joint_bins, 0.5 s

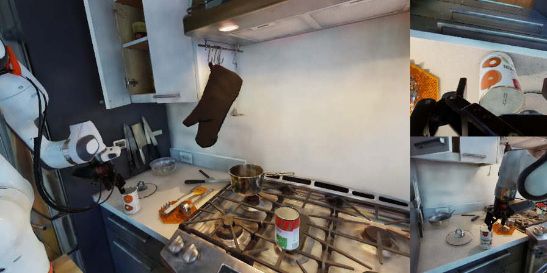R joints -17 -12 59 -155 3 161 29, 367 272 144, 24 2 -97, -17 99 -3, 88. Camera -9 -575 573, 75 61 -25, 61 -79 -9

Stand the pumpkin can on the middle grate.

99 139 153 134 99 130 150 255
